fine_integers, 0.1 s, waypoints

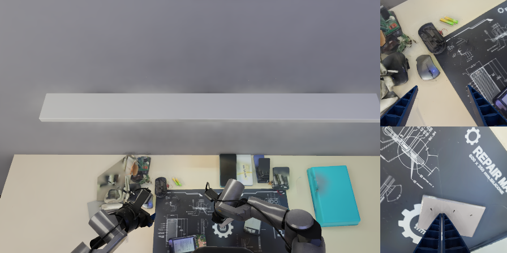R 361 -92 18, -1 1 -100, 72 -69 -1, 1. L 359 236 114, 47 -27 -84, -49 -87 0, 74. Camera 63 22 1362, 48 3 -87, 3 -100 -2
36135,-9230,1769,-28792,-12227,14,119,35895,23565,11369,27849,-7353,8243,7440

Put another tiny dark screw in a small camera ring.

36074,-9258,3235,-28767,-12230,163,0,35897,23535,11374,27836,-7349,8244,7664
